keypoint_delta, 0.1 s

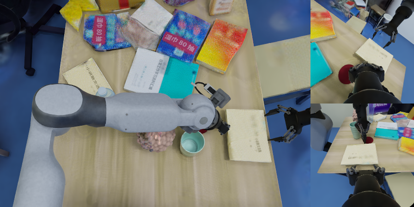R 407 947 273, -60 80 -1, -2 1 100, 90. L 255 937 276, 50 86 11, 59 -25 -77, 0. Camera 986, 0 93 36, 100 0 0

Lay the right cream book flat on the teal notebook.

R443495530490495505492490505 L485490526510492495512493496
